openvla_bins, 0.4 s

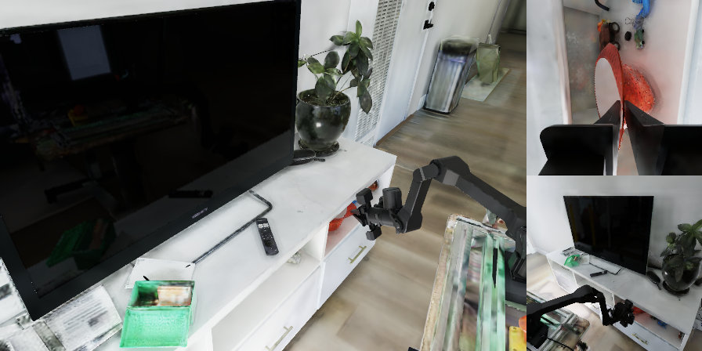R 339 138 1347, -57 -4 82, 30 92 26, 3. Camera 944, 2 -84 -54

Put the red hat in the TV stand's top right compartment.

128 128 128 128 128 128 111
